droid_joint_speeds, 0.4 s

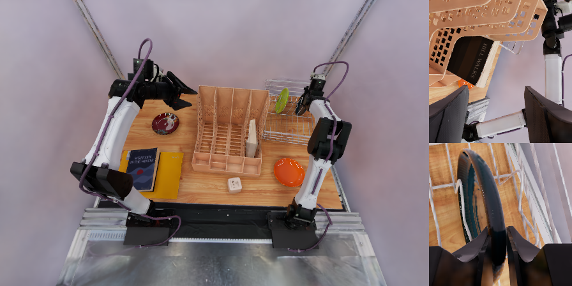R joints -13 133 109 -10 12 -4, 601 -485 118, 74 -39 -54, -35 -92 18, 12. L joints -11 93 107 -53 30 -62, 381 119 364, 56 -61 -56, 30 -48 82, 45. Camera -108 12 855, 51 2 -86, 2 -100 -1

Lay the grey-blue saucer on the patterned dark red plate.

[0.00, -0.07, 0.10, -0.12, 0.07, -0.07, 1.00, 0.01, 0.00, 0.00, 0.00, 0.02, 0.01, 0.45]
